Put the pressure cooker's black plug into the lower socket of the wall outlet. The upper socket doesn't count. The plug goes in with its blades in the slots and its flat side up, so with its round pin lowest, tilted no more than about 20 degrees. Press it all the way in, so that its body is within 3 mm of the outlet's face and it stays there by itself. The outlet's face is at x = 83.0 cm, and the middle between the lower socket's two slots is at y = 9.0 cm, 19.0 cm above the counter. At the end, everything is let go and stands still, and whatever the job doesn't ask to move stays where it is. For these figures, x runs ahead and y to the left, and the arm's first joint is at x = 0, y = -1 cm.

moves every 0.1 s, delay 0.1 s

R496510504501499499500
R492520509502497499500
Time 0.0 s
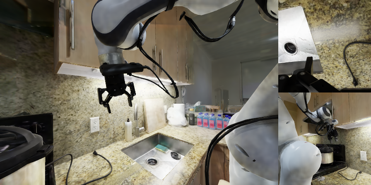C499 R476520358512596525414523454084e577450293

R485532515504496498500
R481539520506495497500
R479542523506495497500
R483532520505496498500
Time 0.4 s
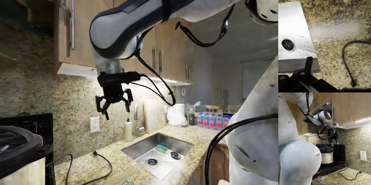C499 R472528360513595528416525451084e574449296

R482529522505497498500
R480528525506496498500
R477531527507496498500
R480526522505497498500
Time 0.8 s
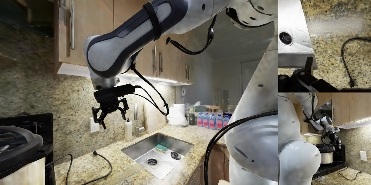C499 R467539367514593534420530448084e566447302

R478527523505497498488
R475526525505496498488
R470527529506496499490
R474521524504497499500
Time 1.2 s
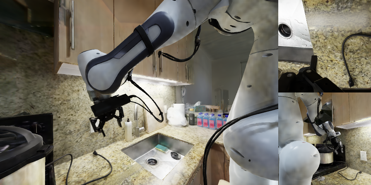C499 R463547372514591538423534447072e560447308

R471522525504497499489
R469522527504496499489
R465524530505496499490
R470520525504497499500
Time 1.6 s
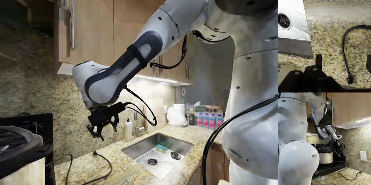C499 R456555379515589544427539445060e551448319

R468521527503497499488
R466521529504496499488
R463523532505496499488
R469519526503497500500
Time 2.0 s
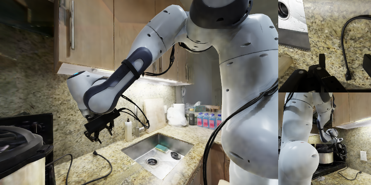C499 R450561385515587548430543443050e544451327

R468520527503497499489
R467519530504497499489
R465520534505496498490
R471517528504498498500
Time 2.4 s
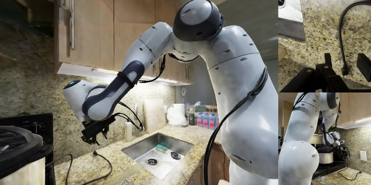C499 R442567392513585551433545442037e537455337

R470518529504498498500
R469518530506497497500
R466519534507497497500
R472515528506498497500
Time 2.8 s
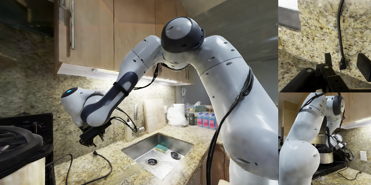C499 R433574401511583555437549440037e529462345

R471517529506498497500
R470517532506498497500
R467518536507497496500
R473514530506498496500
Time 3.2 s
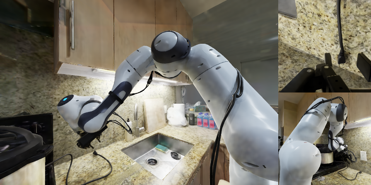C499 R426579408510580559439552440037e523470350

R472516531506497496500
R470517532506496496500
R468518535506495496500
R473516531506496496500
